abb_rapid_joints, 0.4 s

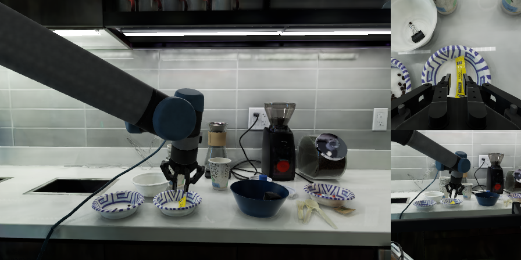R joints -185 -68 95 -120 -68 -60, 640 171 76, 9 36 -93, 83 -54 -13, 22. Camera 340 -415 319, 51 85 -10, 86 -51 0
MoveAbsJ [-184.8,-68.1,94.6,-120.5,-68.4,-59.7], vmax, fine, tool0;
g_MoveTo 21.9;

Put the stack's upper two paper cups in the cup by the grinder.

MoveAbsJ [-183.8,-67.6,92.0,-118.9,-67.8,-63.2], vmax, fine, tool0;
